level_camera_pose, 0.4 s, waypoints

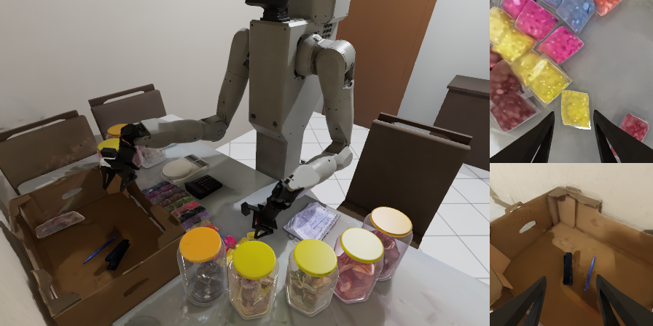R -449 590 714, -13 50 -85, -99 0 16, 58. L 42 792 696, -46 89 -4, -7 1 100, 48. Camera 828, 0 57 83, 100 0 0
R388647428487550415401500516058 L510698424454589496493501600048

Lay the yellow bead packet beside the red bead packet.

R388647428487550415401500516059 L510703425453588497491499600049
